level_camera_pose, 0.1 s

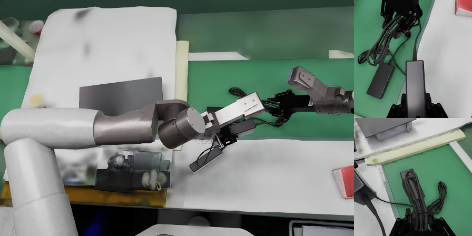R 237 660 284, -64 71 29, 41 0 91, 29. L 104 634 191, 55 82 17, 30 0 -95, 32. Camera 832, -9 93 35, 100 10 0
R559665321436571529541500591029 L526659298555582517530500405032

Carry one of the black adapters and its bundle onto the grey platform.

R557663322434571525535500594000 L524657299555582517530500405000
